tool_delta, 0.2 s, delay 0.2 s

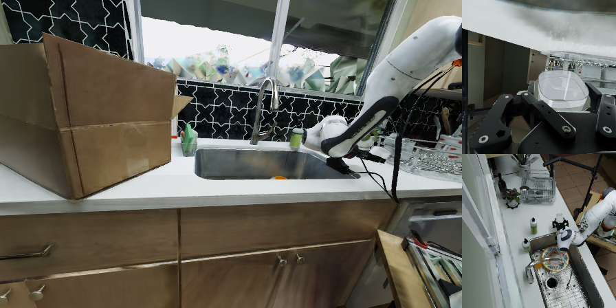R 684 195 676, 98 18 -8, 7 9 99, 73. Camera 510, 3 33 94, 100 -10 0

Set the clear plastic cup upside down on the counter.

R526501522497503508499
